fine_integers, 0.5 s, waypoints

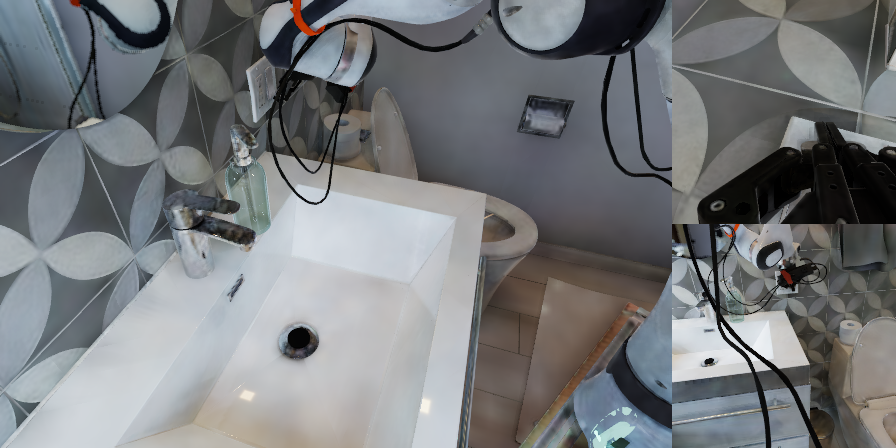R 812 29 242, 63 8 -77, -48 82 -31, 0. Camera 58 501 644, 58 -48 -66, -64 -77 0
81210,2882,24208,-7688,23373,-1724,47

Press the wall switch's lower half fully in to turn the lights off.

82148,4189,26410,-7771,23250,-1534,0
